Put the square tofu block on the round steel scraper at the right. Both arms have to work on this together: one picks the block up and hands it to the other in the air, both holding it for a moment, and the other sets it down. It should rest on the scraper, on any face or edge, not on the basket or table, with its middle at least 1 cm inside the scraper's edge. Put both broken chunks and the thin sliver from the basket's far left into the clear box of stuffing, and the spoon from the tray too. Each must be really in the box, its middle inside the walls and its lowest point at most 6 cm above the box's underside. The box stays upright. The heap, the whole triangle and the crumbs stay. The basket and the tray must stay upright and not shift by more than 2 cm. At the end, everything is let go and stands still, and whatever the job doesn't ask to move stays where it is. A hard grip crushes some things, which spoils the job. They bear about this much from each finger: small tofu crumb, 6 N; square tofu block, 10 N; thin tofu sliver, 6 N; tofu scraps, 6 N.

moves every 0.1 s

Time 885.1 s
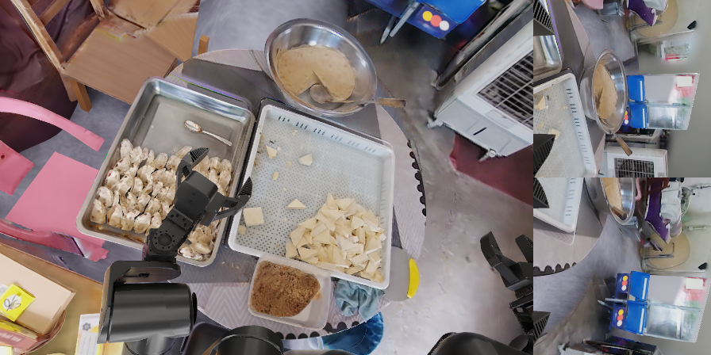C563 R695660304502527596600499498094e653688193 L527657327550525583585503448095e498682207

L511508507497502503500
L522516513494505506500
L529519516493507507500
L520512511496504504500e480495524
L520512511495505505500e481493528
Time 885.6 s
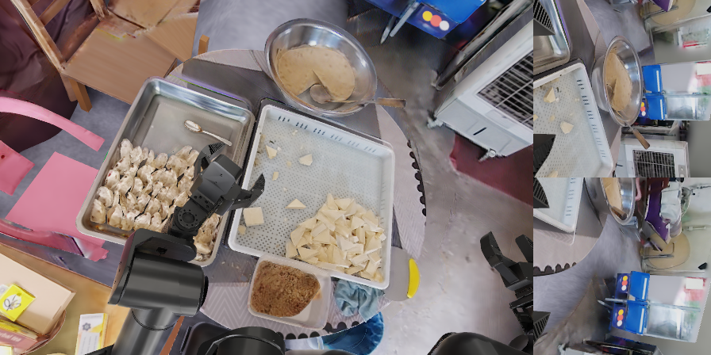C563 R695660304502527596600499498094e653688193 L536664333552536577582505442095e490681219

L523518513493506507500
L528518516493507508500
L520511510495505505500
L520511511495505505500
L524517514493506507500e492488543
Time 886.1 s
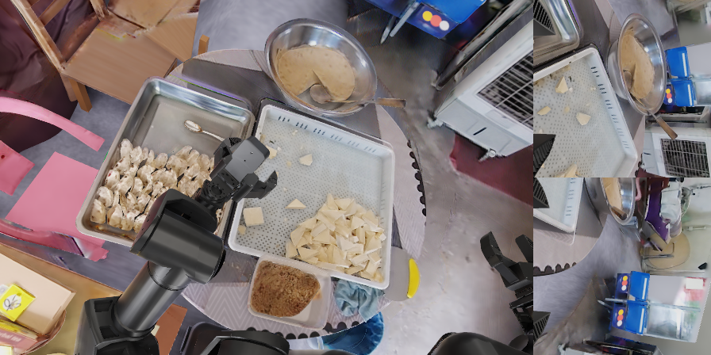C563 R695660304502527596600499498094e653688193 L547673339554551567575507435095e485678238

L529519516492507508500e494485549
L517511512495504505500
L519511511495505505500
L523517514494506507500
L528519517493507508500
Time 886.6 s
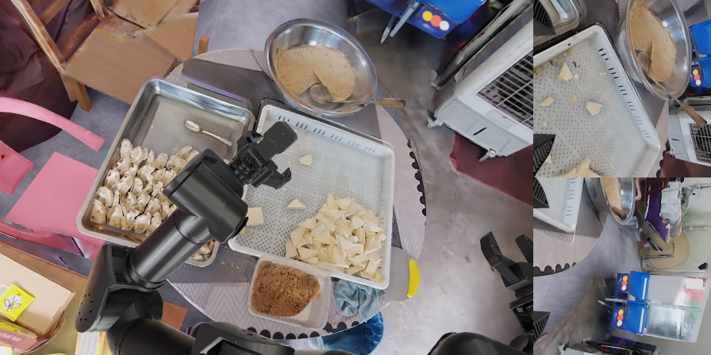C563 R695660304502527596600499498094e653688193 L558681346553564555568507427095e486672257

L518512511495504505500
L517512511495504505460
L522517514493505507460e506477537
L527520517492507509461e510471543
L515510514496504506475
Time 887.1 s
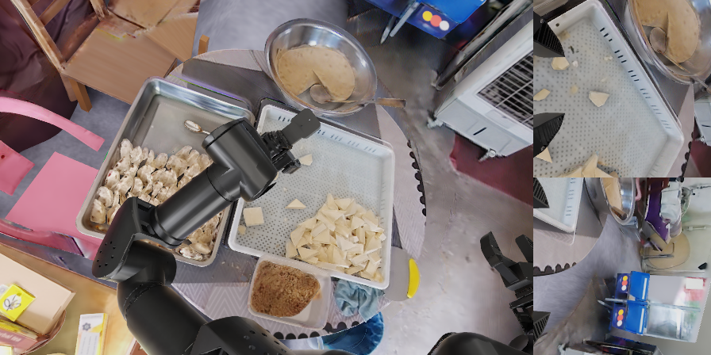C563 R695660304502527596600499498094e653688193 L569689352550575543560506420057e490663275

L517511512495504505491
L522517514493505507500
L528519516492506508500
L519511511495504505500e513475525
L517511512496504505500e514474523
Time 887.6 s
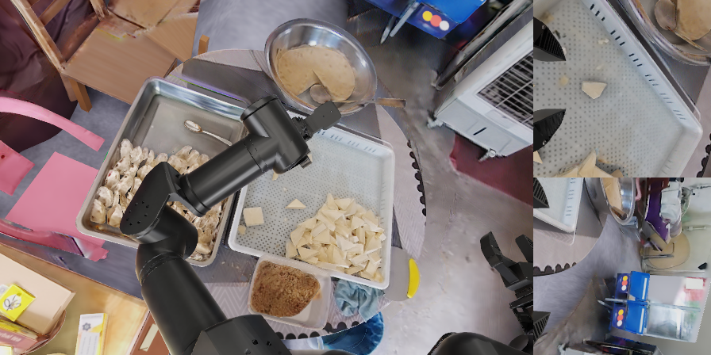C563 R695660304502527596600499498094e653688193 L579696358545584531553503415052e500653288

L518517517494505507500
L525519515493506508500
L517513511496504506500
L512511510499501503500
L510513509
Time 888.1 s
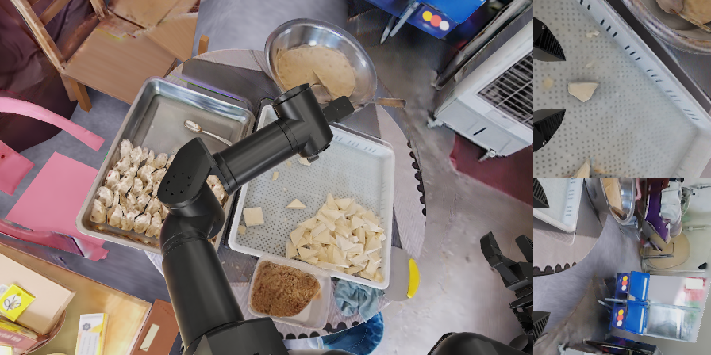C563 R695660304502527596600499498094e653688193 L587703364539589522548501412052e510645296

L512514505499501501500e512495505
L509511504e509493505
L506508505
L505507504
L505506503
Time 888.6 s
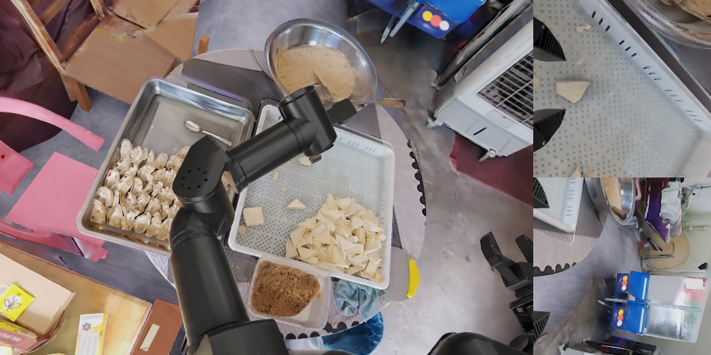C563 R695660304502527596600499498094e653688193 L591708366539590521547501412052e515644297

L505505502
L505505502
L505505502499501500500
L504504502
L502502501
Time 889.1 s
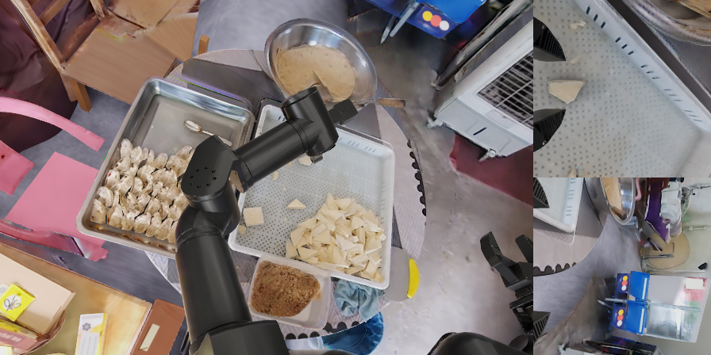C563 R695660304502527596600499498094e653688193 L593710367539590520546500411052e518644298

hold
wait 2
L506515499500499500500
L510529498500498500500
L510530495
L507524498
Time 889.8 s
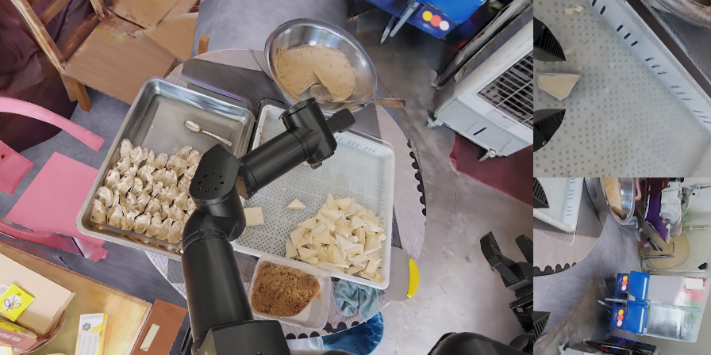C563 R695660304502527596600499498094e653688193 L597719367539590521548500412052e522647296

L507521502
L506519501
L504515500
L503509501
L502507500
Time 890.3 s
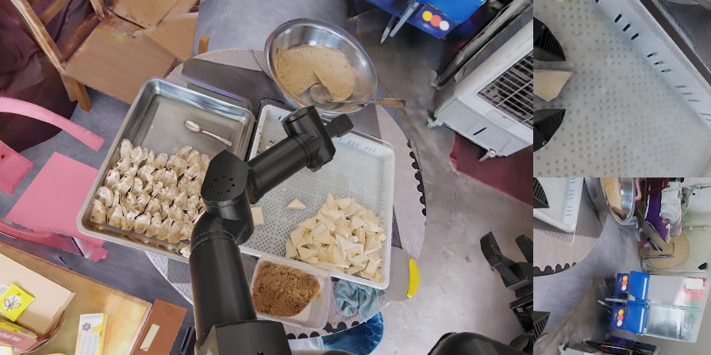C563 R695660304502527596600499498094e653688193 L599726368538590521548500412052e526649296

L501504500500499500470
L501502500500499500470
L501501499499500500476
L501500499499500500491
L501500500500500500493
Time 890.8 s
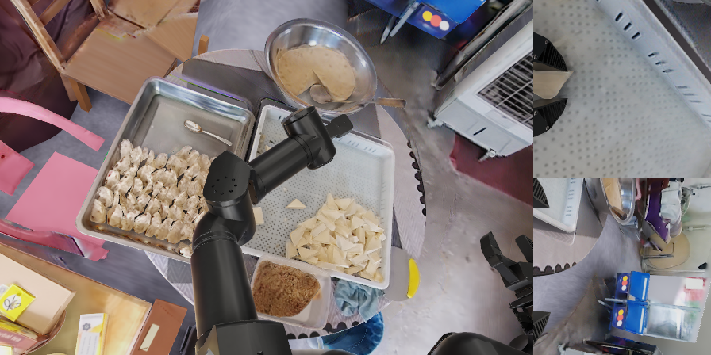C563 R695660304502527596600499498094e653688193 L599727368538590521549500413029e526649296

L500500500500500500493
L500500500500500500493
L500486500
L500471500
L501454503
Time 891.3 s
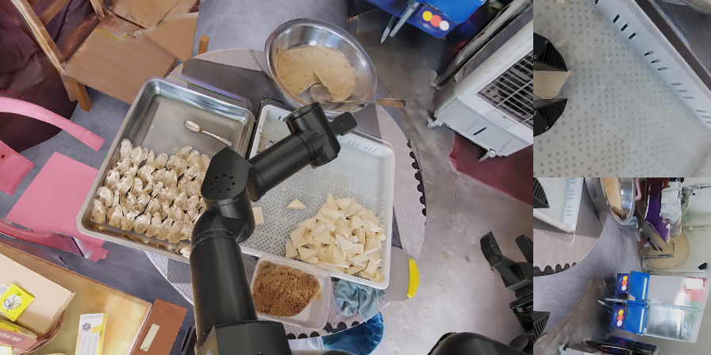C563 R695660304502527596600499498094e653688193 L599720367537590520548499413029e526647296

L500447504
L501465504
L500486504
L498500500
L498500500
hold
